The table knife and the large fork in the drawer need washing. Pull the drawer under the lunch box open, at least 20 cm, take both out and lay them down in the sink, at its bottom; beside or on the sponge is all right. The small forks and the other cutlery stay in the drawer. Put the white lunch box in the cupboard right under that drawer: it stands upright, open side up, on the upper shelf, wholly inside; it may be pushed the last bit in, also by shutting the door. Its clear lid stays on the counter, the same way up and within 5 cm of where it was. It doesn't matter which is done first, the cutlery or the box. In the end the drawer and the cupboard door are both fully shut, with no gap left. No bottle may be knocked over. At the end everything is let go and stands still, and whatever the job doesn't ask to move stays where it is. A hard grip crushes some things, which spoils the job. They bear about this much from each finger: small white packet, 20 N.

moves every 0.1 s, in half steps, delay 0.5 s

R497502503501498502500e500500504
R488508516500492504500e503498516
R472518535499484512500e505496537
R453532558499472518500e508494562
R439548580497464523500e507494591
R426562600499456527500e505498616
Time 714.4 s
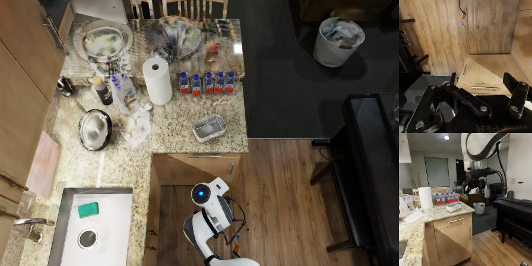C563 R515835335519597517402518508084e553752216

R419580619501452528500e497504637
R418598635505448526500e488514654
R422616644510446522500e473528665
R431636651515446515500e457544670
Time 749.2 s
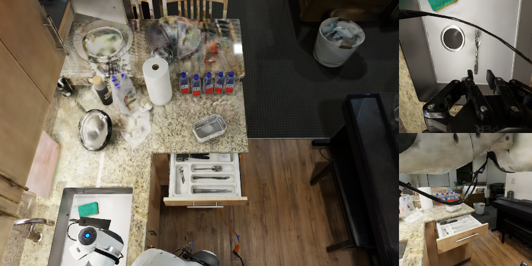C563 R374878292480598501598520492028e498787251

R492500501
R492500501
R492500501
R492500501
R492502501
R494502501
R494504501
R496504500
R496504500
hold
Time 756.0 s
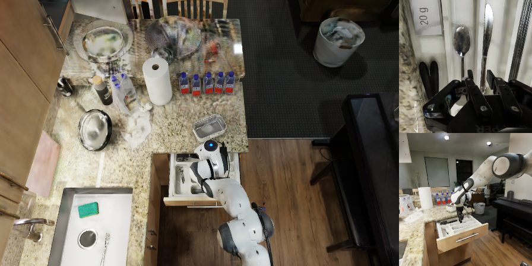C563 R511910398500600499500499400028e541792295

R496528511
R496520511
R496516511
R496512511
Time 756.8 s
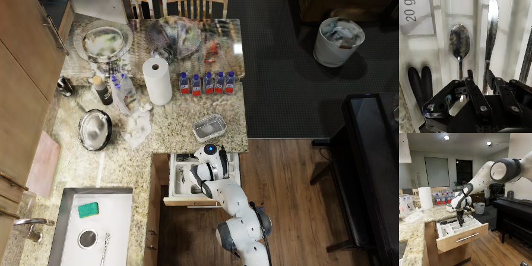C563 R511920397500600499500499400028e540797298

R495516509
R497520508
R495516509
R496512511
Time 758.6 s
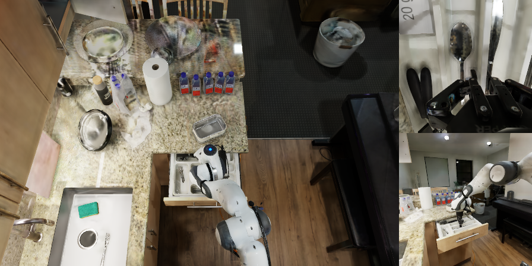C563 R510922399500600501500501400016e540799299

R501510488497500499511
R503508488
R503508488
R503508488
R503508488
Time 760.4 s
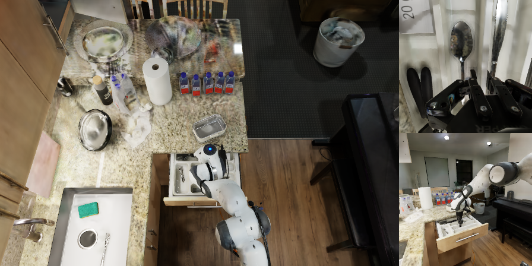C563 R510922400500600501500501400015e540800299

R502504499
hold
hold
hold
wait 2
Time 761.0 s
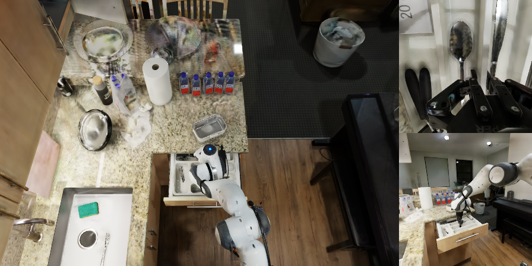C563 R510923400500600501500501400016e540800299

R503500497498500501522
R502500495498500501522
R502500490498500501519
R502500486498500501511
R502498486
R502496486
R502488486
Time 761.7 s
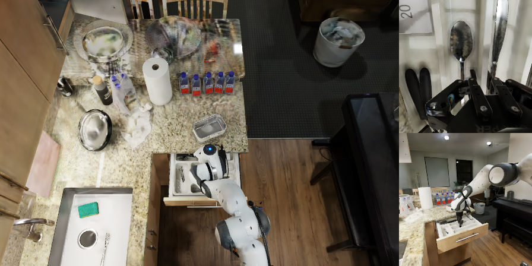C563 R510923400500600501500501400027e540801299

R502478486
R503456488
R503434488
R502416479
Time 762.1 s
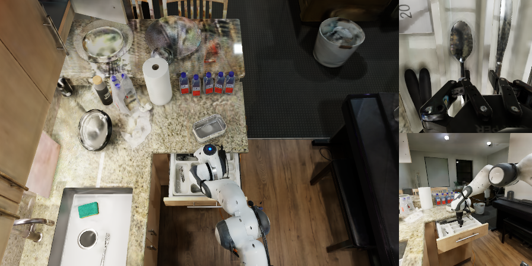C563 R510924400500600500500500400038e540800299

R503404472
R504420446
R506440419
R505464421497500499476
R504476439500500500476
R503482462503500501478
R505484476503500501488
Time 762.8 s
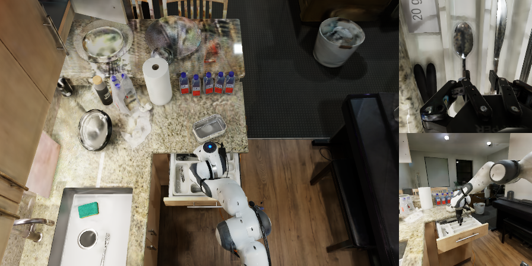C563 R510915400500600501500501400038e540796297

R506492484
R505498487
R505510491
R504520494
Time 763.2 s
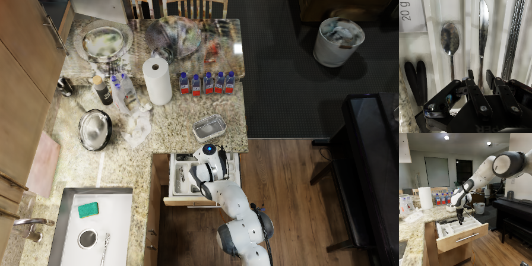C563 R509913393501600498501498400017e540791294

R503528497
R503528497
R504518498
R502504499505500502513
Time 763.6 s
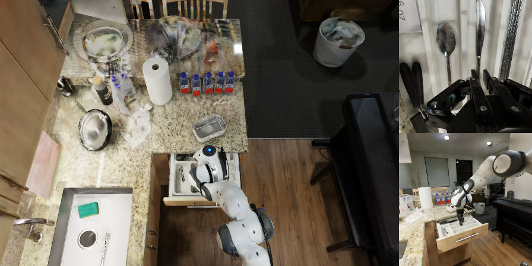C563 R510915392501600498501498400014e540791294

R501494502505500502513
R501486502505500502510
R501486502
R501486502
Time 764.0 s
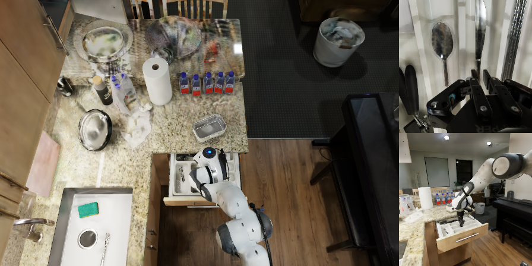C563 R510920391501600497501497400014e540792295

R502486499
R503486497
R503486497
R502488495
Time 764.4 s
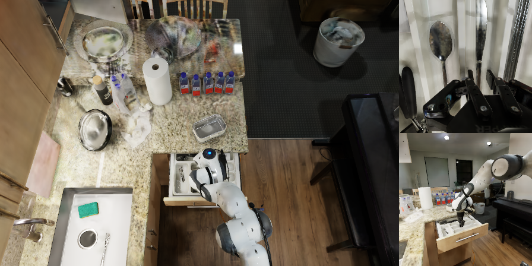C563 R510921391501600498501498400027e540793296

R502492495
R502498495
R502508495
R501514497
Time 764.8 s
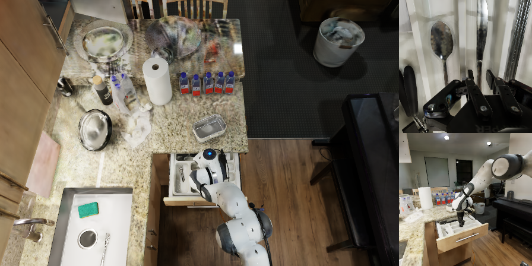C563 R510920392500600500501500400027e540792295

R501518497
R499522498
R499526498
R497530499
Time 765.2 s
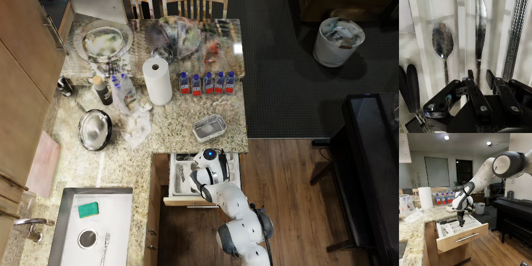C563 R510919391500600500501500400027e540791294

R498530501
R496530502
R496526502
R497524503
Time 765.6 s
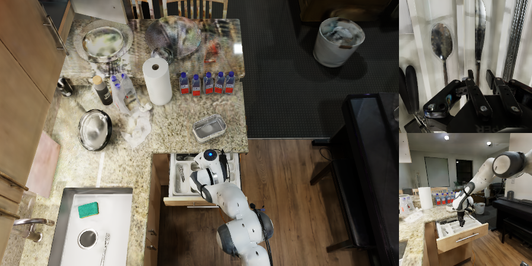C563 R510919391500600501501501400027e540791294

R497520503
R497518503
R495518504
R495518504
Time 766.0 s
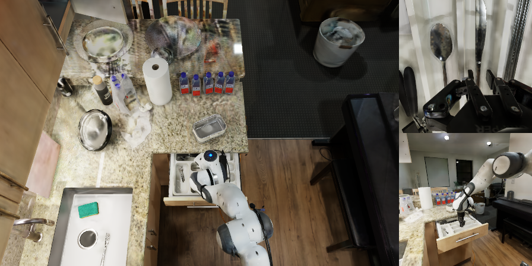C563 R511921391500600501501501400027e540791295

R495516504
R496512506
R494508507
R494502507
R495500504
R496500502
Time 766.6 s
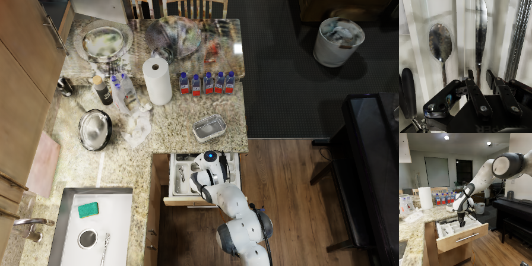C563 R511923390500600500501500400027e540792295

hold
hold
R496500502498500501473
R496500502498500501473
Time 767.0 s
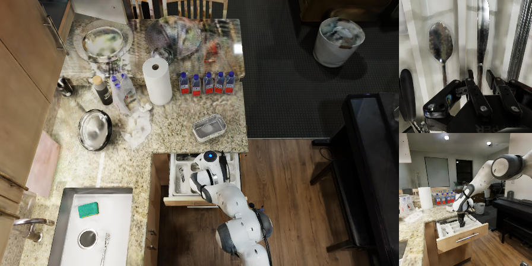C563 R511923391500600500501500400027e540793296

R497502499500500500476
R499502498500500500486
R500502496498500501487
R500502496498500501487
R500502496498500501487
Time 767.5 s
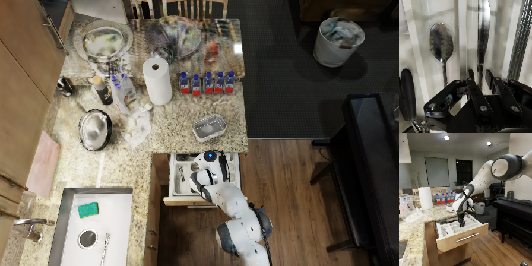C563 R510923391500600500501500400015e540793296

R500502496
R500502496
R500502496
R502502495
R502502495
R502502495
R502502495
R502502495
R501488493
R501472493
R502448490
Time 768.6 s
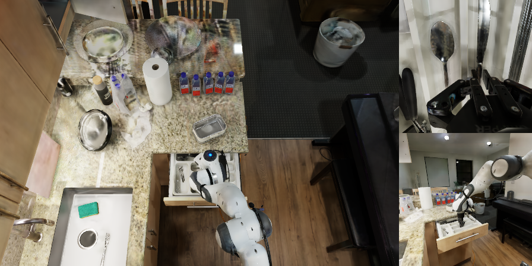C563 R510923392500600500500500400014e540794296

R501422488
R495386489
R490358487
R484340483
R481332478
R479334472
R480338470
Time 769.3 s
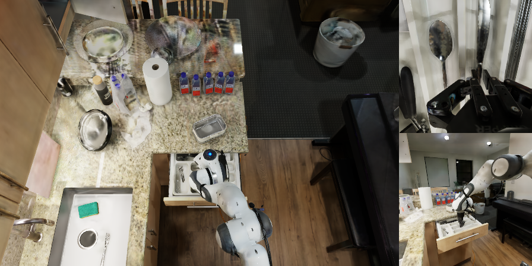C563 R509919391500600498501498400014e540791294

R488382473503504497490
R497424479505506496490
R506460484505506496490
R510480487503508497490
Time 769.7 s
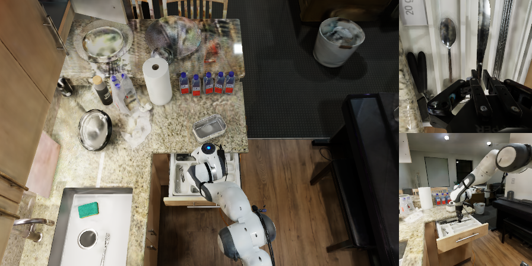C563 R505899391499600498502498400014e541783289

R511484491503508497490
R510480493505506498490
R509478496505506498490
R510480498505504498490
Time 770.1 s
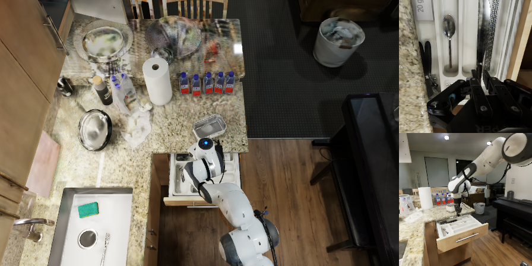C563 R503886388499600498503498400014e542777284

R507486501
R505494502
R502502504
R500506504
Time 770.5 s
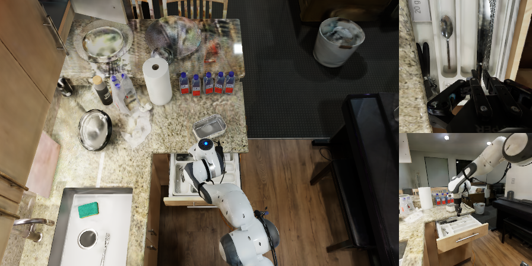C563 R503886387499600498501498400014e542776283

R500506504
R501504506
R501502506
R498502505
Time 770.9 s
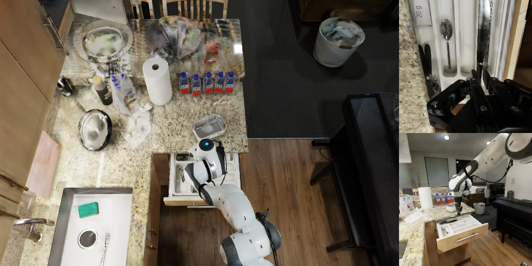C563 R504883387499600499500499400014e542774281

R498502505
R498502505
R498502505
R498502505
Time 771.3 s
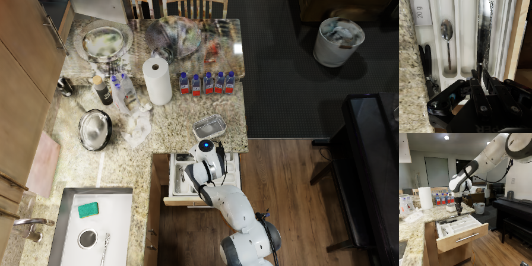C563 R504884387500600500500500400014e542774281

R498502505
R498502505
R498502505
R497502503
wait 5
R480498494500494500490e495500498
R427500482501478502490e476504495
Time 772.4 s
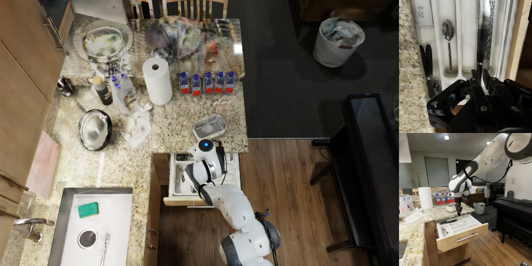C563 R504884388500600500500500400014e541775282

R346502459504454505490e449508488
R259504425507426506490e420514478
R299506436507438506490e433514482
R258506404508424508490e420518472
R225508368509408509490e408522460
R291506398507426510490e430518470
R252506350509414511490e416522454
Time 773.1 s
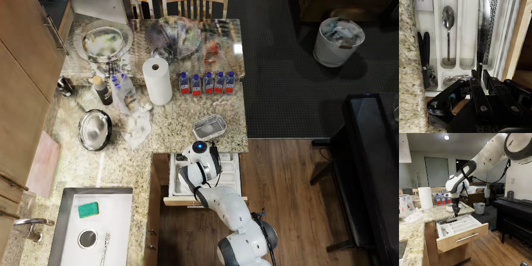C563 R488884383499600502517502401013e536776280

R231506304508402514490e410524439
R298504347507422510490e431520454
R283504303506416513490e425522439
R294504283506412513490e428522431
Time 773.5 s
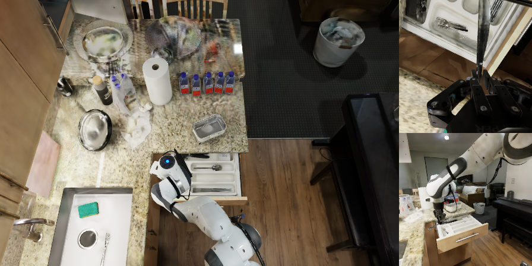C563 R448885365495600505554507416013e524778275

R353502342505432511490e449518450
R360502328505436511490e452518445
R386502347505442511490e461516452
R413502379502452510490e470514463
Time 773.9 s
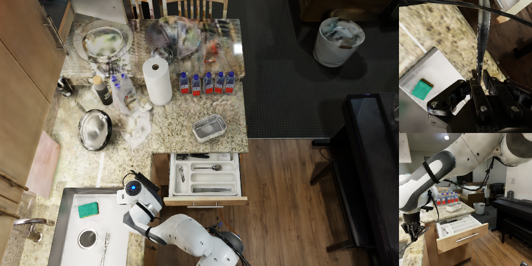C563 R413885337489599506583513446013e511781266

R446502423499468507490e481510478
R474502470498484505490
R492500501497492503490
R499500512497496503490
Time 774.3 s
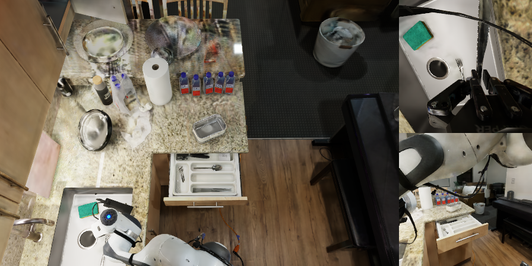C563 R389885308483598504596518479013e503783257

R499500507495496504490
R497500503495496504490
hold
hold
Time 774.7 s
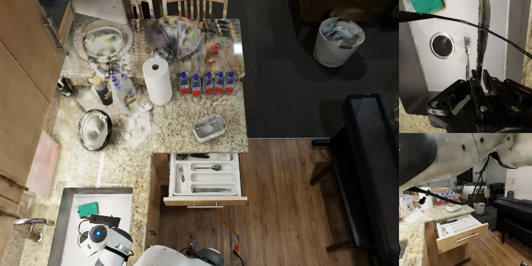C563 R383885297481598504598519491013e501784253

hold
hold
hold
hold
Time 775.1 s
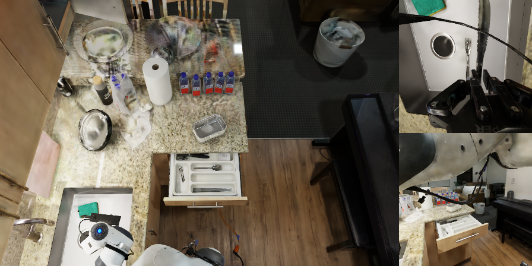C563 R383885298480598502598520492013e501784253

R497528499
R495558498
R493586499
R490602498
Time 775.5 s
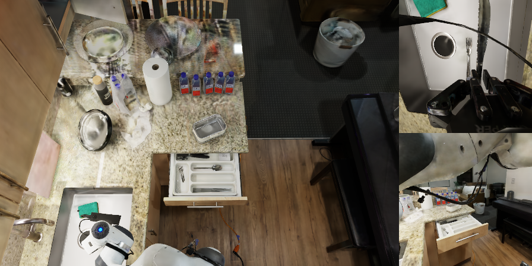C563 R382885298479598501597521492013e500785254

R488604497
R488578497
R485572496
R483572497
R482582495
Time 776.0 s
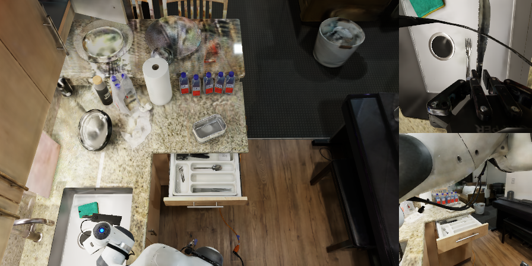C563 R382895299479598501597521492013e498788255

R485568496
R485576496
R483580497
R483576497
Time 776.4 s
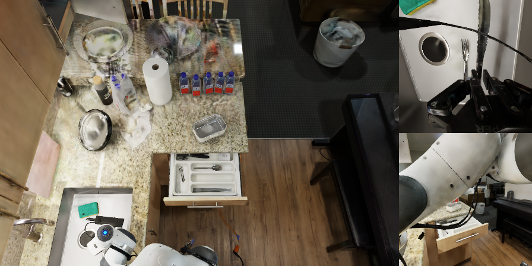C563 R382908299479598502598521492013e494795256

R485572496
R487564495
R487542495
R489520494
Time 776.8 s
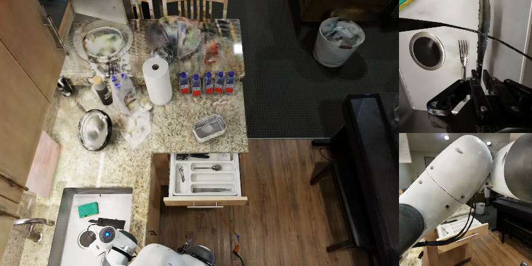C563 R381920299480598502598520492013e491803257

R489504496
R491496495
R493496494500500500515
R497498493500500500515
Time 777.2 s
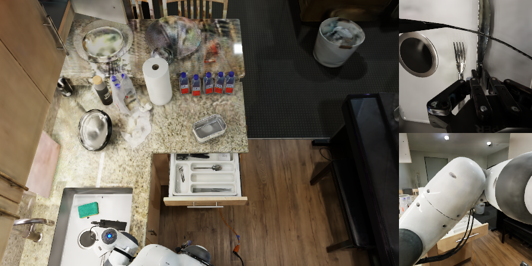C563 R380930299480598502598520492013e489809258

R499500492499500498515
R499502494499500498507
R505476498
R511448500
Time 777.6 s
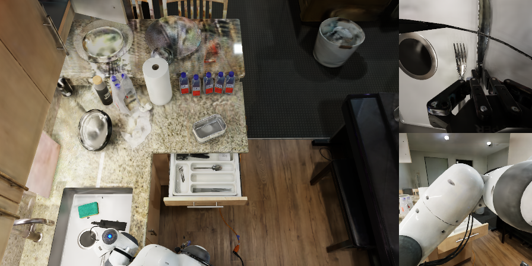C563 R379931299479598502597521492013e489811258

R520404500
R528366499
R541342495
R551332493497502493500
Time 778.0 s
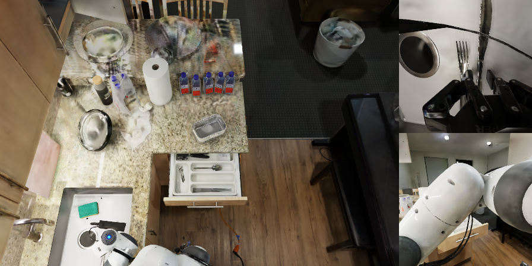C563 R378930298478598502597522493028e489810258

R560332491497502493500
R564338491497502493500
R564344491497502493500
R564348491497502493500
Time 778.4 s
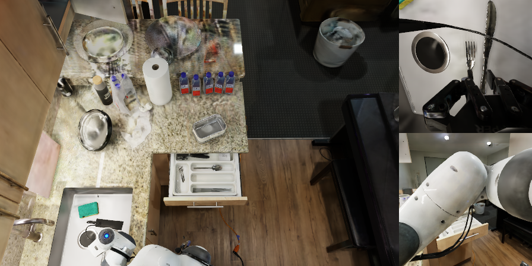C563 R376916299476597503597524493028e491804257

R555394491497504493500
R549440492498504495500
R542482492498504495500
R538506496499504494500
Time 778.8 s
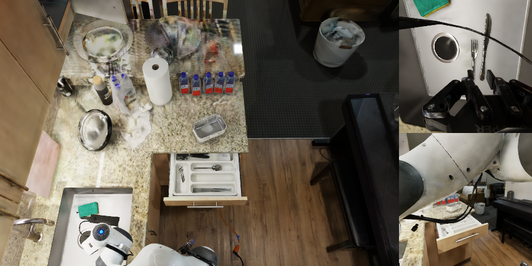C563 R378891299476597502597524493028e497790255

R532508499499504494500
R529502500
R522496501
R518492501
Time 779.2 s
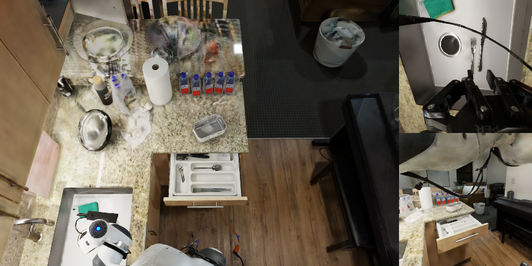C563 R381877298477597502597523493028e502782253

R511492500
R506494499
hold
hold
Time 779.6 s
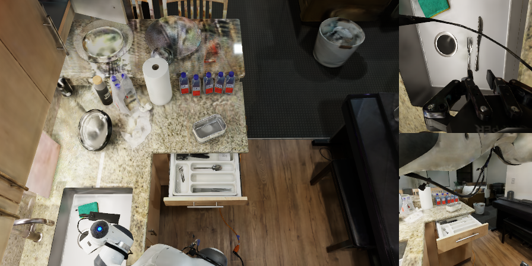C563 R384879298479598501597521493028e503781253

R497504503
R497504503
R496502502
R496502502
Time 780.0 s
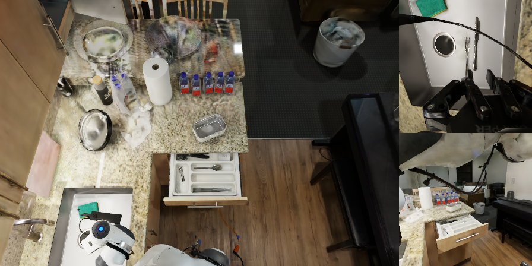C563 R385878298479598502597521491028e504779252

R496502502
R496502500
R494502501
R494502501
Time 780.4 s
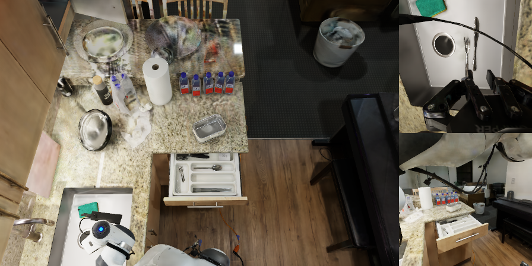C563 R386878298479598502597521492028e504779252

R494502501
R494502501
R494502501
R494502501
R496500500
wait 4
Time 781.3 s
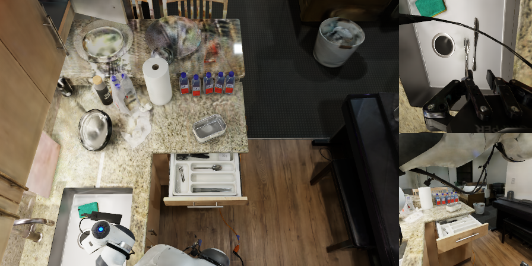C563 R385878298480598502598520492028e504779252

hold
R504502505498502501500e502498504
R514506516498510501500e507496506
R529512535496520502500e513492510
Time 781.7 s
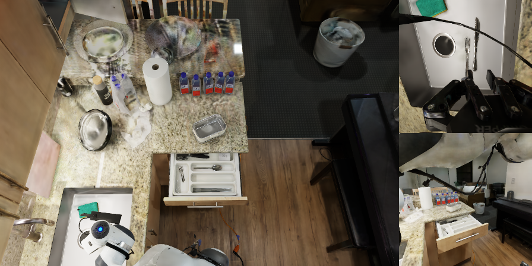C563 R385878298480598502597521492028e504780253

R550518559495534502500e520486515
R573526581493548505500e530478519
R593530597492560508500e540470522
R617532606491572510500e551462521
R640530609490582511500e561452519
R664530609489592514500e570446515
R686528608489602514500e577442512
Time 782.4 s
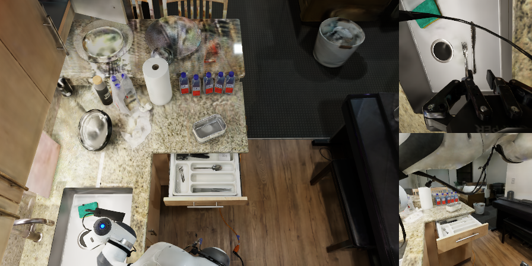C563 R389880305481598503596519478028e505779255

R707530603489610516500e584438507
R727528592490614517500e588438500
R743528578491620519500e590436495
R755526562491622519500e594438489
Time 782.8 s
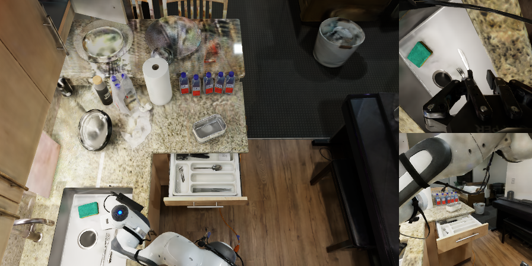C563 R406888324480598507579520442028e510777259

R765522544492624521500e594438485
R767518526493626523500e593440478
R767514506495624524500e593442472
R763510486497622523500e590446467
